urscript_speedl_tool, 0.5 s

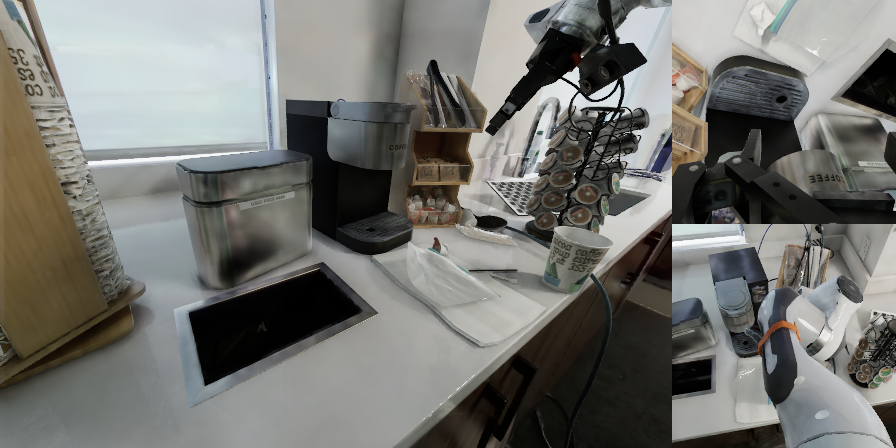R 291 41 534, -51 86 4, -42 -21 -88, 88. Camera 329, 2 42 91, 100 -4 0

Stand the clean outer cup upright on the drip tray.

speedl(in_tool([0.123, -0.013, -0.016, -0.09, -0.10, -0.20]), a=5)
rq_move(1)
